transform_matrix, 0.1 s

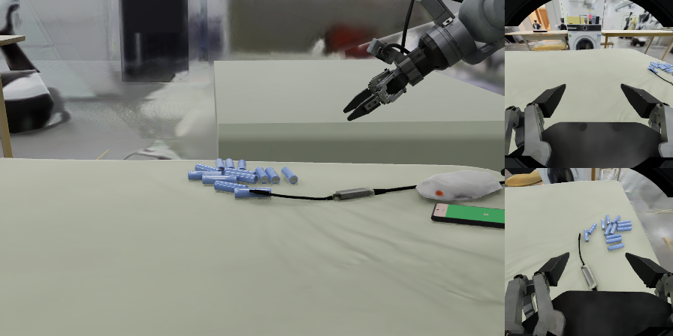R 541 -323 144, 80 2 -60, 0 -100 -4, 98. L 415 207 170, 95 -15 -27, -15 -99 2, 98. Camera 627 888 364, 6 -97 -25, -100 -7 0
right matrix: 0.605 0.001 0.796 0.541 -0.028 -0.999 0.022 -0.323 0.796 -0.036 -0.605 0.144; gripper: 0.098
left matrix: 0.267 -0.150 0.952 0.415 -0.016 -0.988 -0.151 0.207 0.964 0.025 -0.266 0.170; gripper: 0.098

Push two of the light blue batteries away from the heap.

right matrix: 0.718 -0.066 0.693 0.601 -0.049 -0.998 -0.044 -0.387 0.694 -0.003 -0.720 0.135
